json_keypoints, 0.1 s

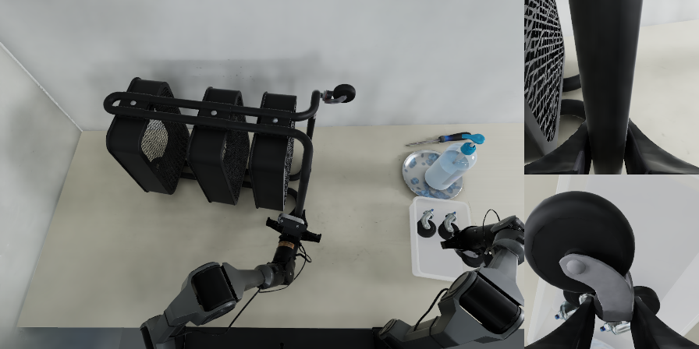R 262 -522 104, 20 1 -98, -21 98 -4, 28. L 356 -69 82, 89 -29 -36, -32 -95 -3, 23. Camera 12 4 1034, 45 4 -89, 1 -100 -4
{"right": {"points": [238.1, -522.6, 221.4, 266.8, -545.5, 104.6, 256.5, -498.3, 102.9]}, "left": {"points": [250.1, -34.7, 125.6, 349.6, -89.5, 81.4, 363.2, -49.2, 82.7]}}

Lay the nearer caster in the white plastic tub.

{"right": {"points": [238.2, -522.8, 217.1, 261.1, -526.8, 99.0, 257.1, -507.2, 99.2]}, "left": {"points": [257.1, -36.8, 127.5, 359.7, -82.4, 84.0, 366.4, -63.5, 84.5]}}
